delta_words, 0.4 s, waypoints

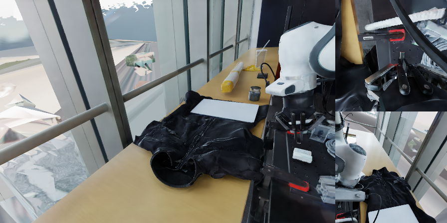R 410 363 465, 16 98 -12, 82 -20 -54, 10. Camera 407, -4 44 90, 99 10 0

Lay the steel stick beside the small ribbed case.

R right 2 down 6 near 4 tipaway 1 cw 1 close 10
